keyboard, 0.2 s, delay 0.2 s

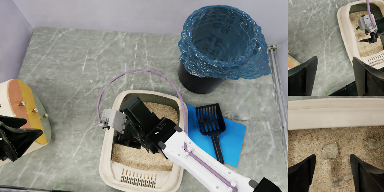R -50 698 119, -57 81 14, 19 -3 98, 61. L -279 462 92, 52 50 69, 85 -27 -45, 59. Camera 770, 0 94 34, 100 0 0

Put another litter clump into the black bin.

R> f6
